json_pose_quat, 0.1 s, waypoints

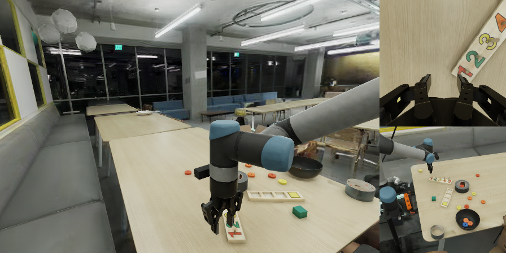R 452 178 73, 0 0 -100, -25 -97 0, 46. Camera 195 563 477, 68 -69 -24, -72 -70 -3
{"arm": {"position": [0.452, 0.178, 0.073], "rotation": [0.001, -0.992, 0.128, 0.001], "gripper": 0.046}}

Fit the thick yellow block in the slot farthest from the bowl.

{"arm": {"position": [0.418, 0.279, 0.069], "rotation": [0.001, -0.997, 0.073, 0.001]}}
